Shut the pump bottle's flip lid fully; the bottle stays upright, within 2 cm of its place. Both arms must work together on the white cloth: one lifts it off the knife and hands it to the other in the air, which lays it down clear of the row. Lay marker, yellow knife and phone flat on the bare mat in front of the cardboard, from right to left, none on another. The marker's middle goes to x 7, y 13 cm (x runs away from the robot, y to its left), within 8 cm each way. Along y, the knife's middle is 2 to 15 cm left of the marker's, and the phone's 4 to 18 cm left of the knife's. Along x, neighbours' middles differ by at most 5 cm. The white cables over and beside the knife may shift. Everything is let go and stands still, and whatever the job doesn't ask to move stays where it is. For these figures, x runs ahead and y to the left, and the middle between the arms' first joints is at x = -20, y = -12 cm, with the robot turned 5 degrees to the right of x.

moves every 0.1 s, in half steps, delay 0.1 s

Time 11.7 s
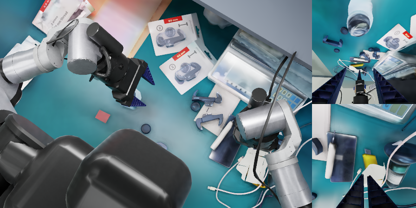C577 R573803287511599496595488470010e580730232 L497779319548586481537500593065e401739316

R479408519504498502491 L538510491497504492500
R462414526503500505491 L513502498
R437434542510506518491
R412452556515508529491e499472527
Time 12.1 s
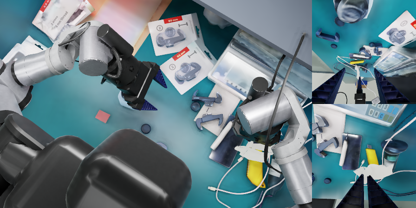C577 R567786290508600497595492468010e583721236 L504781318551583478539500592069e406743316

R403466560515508531491e498474526
R409472559512508528491
R401478557513508530491
R400476560515510531491
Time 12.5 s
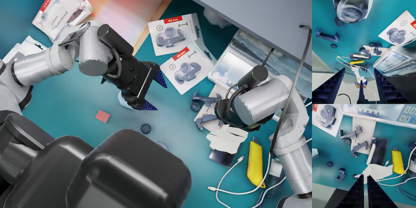C577 R548780301487599507592515463010e581718242 L504781318551583478539500592069e406743316

R401476557513510532491e484506523
R401476557512510531491e483508521
R418480547512508524491
R430482539510506522491
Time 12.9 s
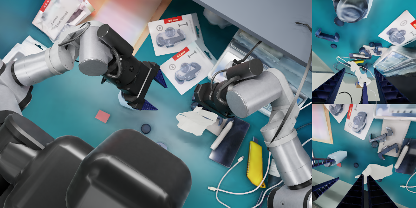C577 R529776313468593517583537458010e578721246 L504781318551583478539500592069e406743316

R461488520506502513491
R483494507
R495496503
R495496503
